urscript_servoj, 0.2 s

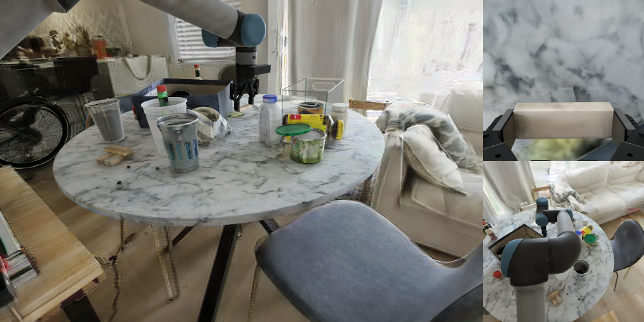R joints -196 -35 57 -109 -84 77, 816 -76 44, 0 11 -99, -100 6 1, 71. Camera 105 -648 273, 68 57 -46, 62 -78 -5
servoj([-3.4294, -0.6131, 0.9878, -1.9090, -1.4703, 1.3443])
rq_move(42)

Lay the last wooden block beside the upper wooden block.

servoj([-3.4323, -0.7647, 1.0252, -1.7967, -1.4841, 1.1922])
rq_move(162)
